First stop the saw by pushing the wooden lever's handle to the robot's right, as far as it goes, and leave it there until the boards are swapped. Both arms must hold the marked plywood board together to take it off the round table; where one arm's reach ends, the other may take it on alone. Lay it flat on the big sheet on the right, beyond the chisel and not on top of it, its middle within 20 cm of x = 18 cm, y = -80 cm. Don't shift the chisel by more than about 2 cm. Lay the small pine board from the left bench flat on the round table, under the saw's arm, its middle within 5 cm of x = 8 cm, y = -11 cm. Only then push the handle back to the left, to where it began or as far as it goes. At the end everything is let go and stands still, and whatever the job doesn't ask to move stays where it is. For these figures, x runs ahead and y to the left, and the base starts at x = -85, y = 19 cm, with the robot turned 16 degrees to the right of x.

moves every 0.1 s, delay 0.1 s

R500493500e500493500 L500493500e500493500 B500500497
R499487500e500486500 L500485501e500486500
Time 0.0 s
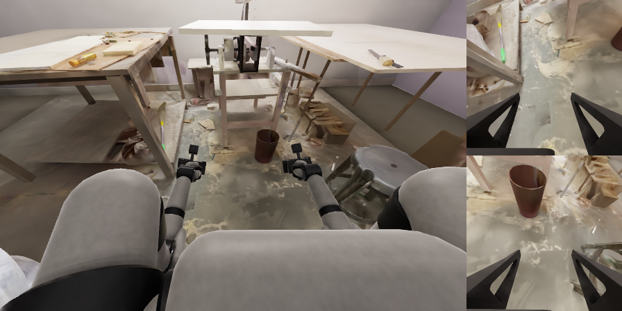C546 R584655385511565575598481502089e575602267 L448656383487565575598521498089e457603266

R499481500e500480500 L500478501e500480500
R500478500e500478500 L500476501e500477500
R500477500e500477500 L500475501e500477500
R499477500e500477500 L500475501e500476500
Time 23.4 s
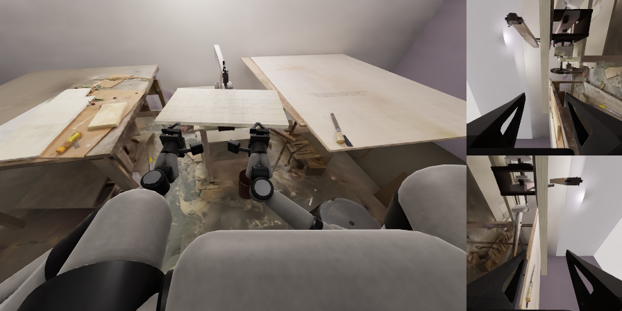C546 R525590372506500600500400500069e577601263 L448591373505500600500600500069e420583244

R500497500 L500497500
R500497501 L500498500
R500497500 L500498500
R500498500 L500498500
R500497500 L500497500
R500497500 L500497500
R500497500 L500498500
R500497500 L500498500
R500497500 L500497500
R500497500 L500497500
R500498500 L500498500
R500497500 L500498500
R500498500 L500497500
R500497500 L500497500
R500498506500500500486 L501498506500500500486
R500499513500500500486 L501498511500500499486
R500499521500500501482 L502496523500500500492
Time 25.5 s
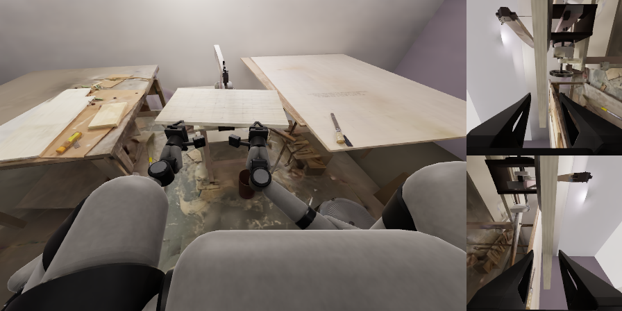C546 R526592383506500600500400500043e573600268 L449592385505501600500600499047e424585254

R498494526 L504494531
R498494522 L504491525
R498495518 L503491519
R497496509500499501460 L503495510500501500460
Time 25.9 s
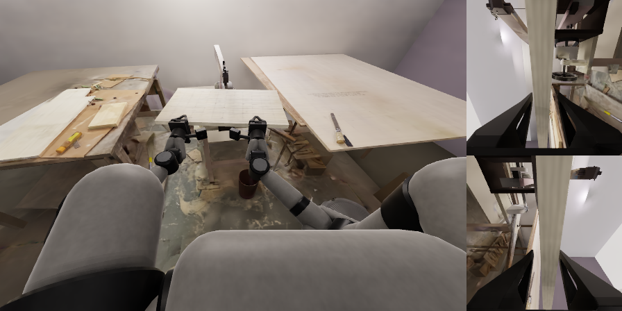C546 R526592392506500600500400500043e569599274 L449592395504500600501600500043e429587263

R498496503500499501460 L503497504500501501460
R497497501500499501472 L503496502500501501471
R497497501500499500484 L502498501499501500484
R497497501500499500484 L502498501499501500484
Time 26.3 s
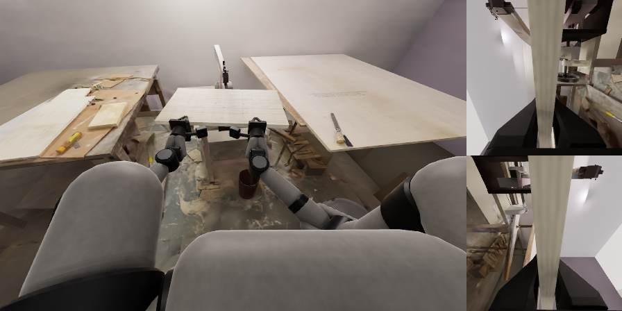C546 R526591394506500600500400500017e568598275 L449591397505500600500600500017e429586264

R497497501500499501484 L502498501499501500484
R497497501 L502498501
R498497500 L502498501
R498497500 L502498500
R499497500 L502498500
R499497500 L502498500
R499498500 L502498500
R499498500 L502498500
R499498500 L502498500
R499498500
R499497500
R499497500
R499498499
R499498500
hold
R499491499501500500490 L501492500501500500490
R499483499502500500490 L501486499503500500490
R508479493503501499490 L510480496503501500490
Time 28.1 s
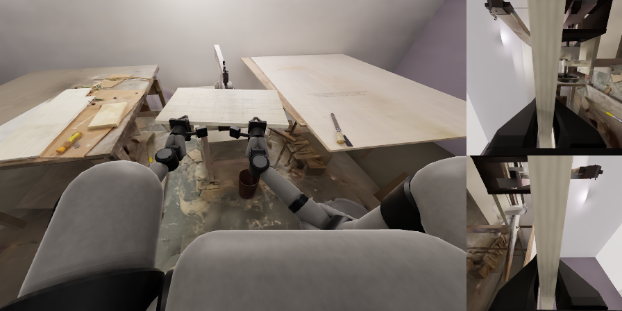C546 R526591394506500600500400500017e569598275 L449591397505501600500600499017e429586265

R516472486504502499490 L518474493504502499490
R531475487504503499490 L533476495504503499490
R542476492505503499490 L543477499505502500490
R550478501505502499490 L552477506505502500490
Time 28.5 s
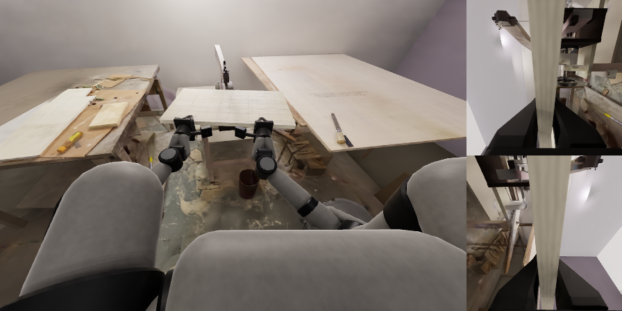C546 R534590391508502600501400502017e575598272 L458590395508502600500600498017e430587265

R552477507506502499490 L555477511505501499490
R553477509506501498490 L555479514505501499490
R552477509506501498490 L555479514505500498490
R551476509506501498490 L554479514505500498490
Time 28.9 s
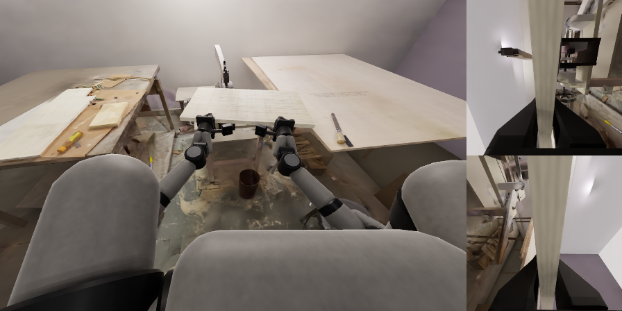C546 R556590394510503599501400503017e585596268 L479589399510503599499600497017e440589272

R551476509506501498490 L553479514505499498490
R551476510506500498490 L552479513505499499490
R550476510506500498490 L552479513505499499490
R545475509507500498490 L547478513505499498490
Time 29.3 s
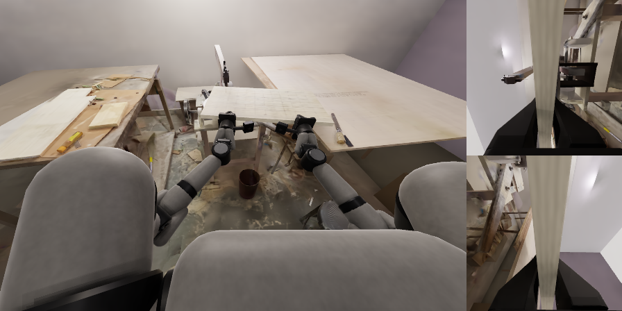C546 R577591398510503599502400503017e592593266 L501590404511503599499600497017e453590281

R541474509507501497490 L542479512505499498490
R529473508506500497490e513484506 L530479509505499498490
R519472506506500497490e511485506 L522478506506499498490
R509472504506500497490 L510478503506498498490
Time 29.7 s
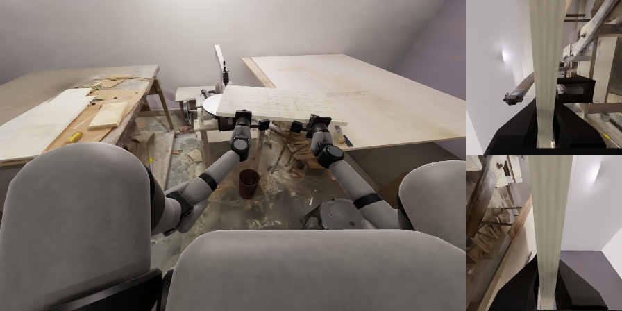C546 R592591400511503599502400503017e597590266 L516590408512503599499600497017e464589287

R502472502506500497490 L503479501505498498490
R499472502506499497490 L500478501505499498490
R499472502506499497490 L500479500505499498490
R499472502506499497490 L500478500506498498490
R499472502506499497490 L500478501506498498490
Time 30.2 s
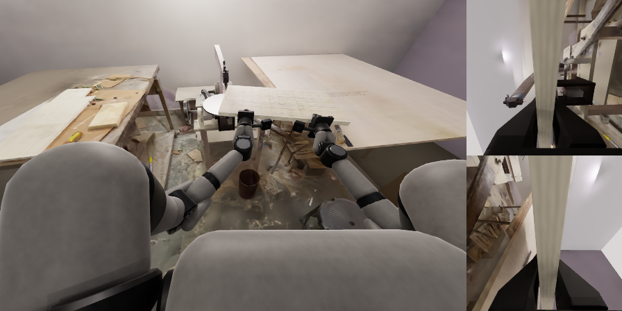C546 R594591400511503599502400503017e598589266 L517590408511503599499600497017e466589288

R499474502506500498490 L500480501505499498490
R498478501505500499490 L500481501505499499490
R498484501504500499490 L499485501504499500490
R499485501504500499490 L499486501503500500490
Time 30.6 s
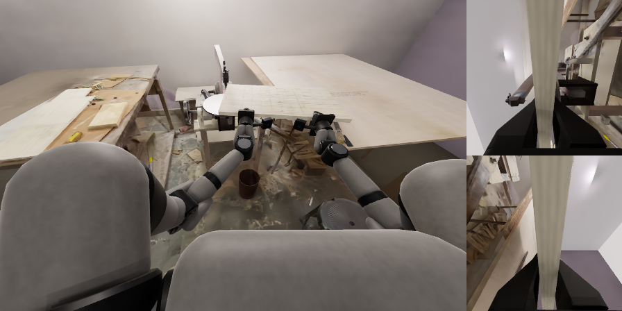C546 R594588401511501599500400501017e598589267 L517588408510501599500600499017e467589288

R499486501503500499490 L499486501503500500490
R499488501 L500488501
R499490501 L500490501 B506498498
R499491501 L500491501 B510496496
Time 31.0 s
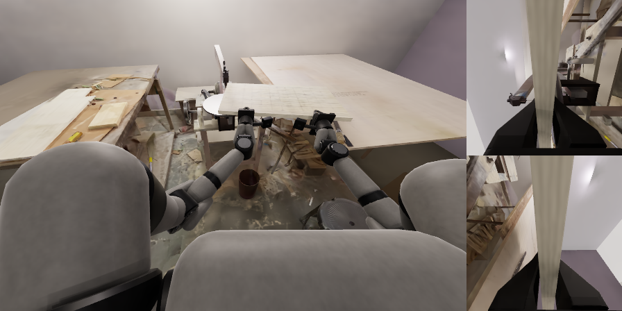C546 R594587401511499599500400499017e598589267 L517587408510500599500600500017e467589289

R499492500 L500492500 B515495495
R499492500 L500492500 B518494494
R499493500 L500492500 B519494494
R499494501 L500493500 B519494494
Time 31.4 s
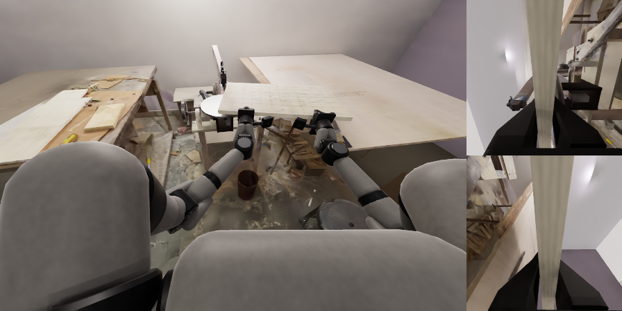C546 R594586401511499599500400499017e598588267 L517587408510500599501600500017e467589289

R499494501 L500493500 B518495494
R499494501 L500493500 B518495494
R499494500 L500493500 B518495495
R499494500 L500493500 B519494495
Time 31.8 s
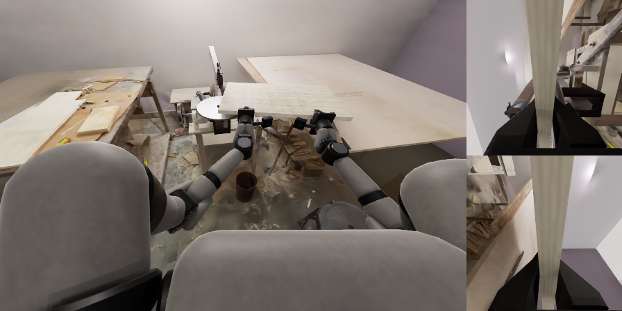C546 R594586401511499599500400499017e598588267 L517586408510500599501600500017e467589289

R499494500 L500494500 B519494495
R499495500 L500493500 B519494494
R499495501 L500494500 B519494494
R499495501 L500494500 B518494494
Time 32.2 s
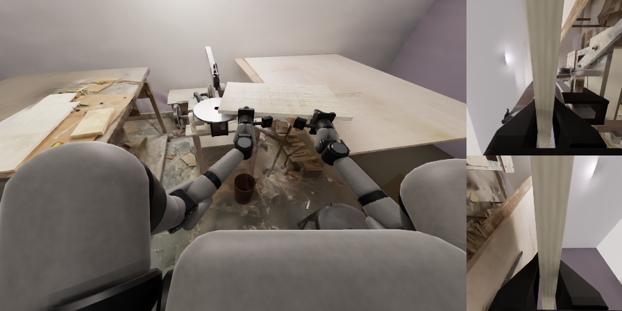C546 R594586401511499599500400499017e598588267 L517586408510499599501600500017e467589289

R499495500 L500494500 B518495494
R500495500 L500494500 B518495494
R500495500 L500495500 B519495495
R500496500 L500495500 B519494495
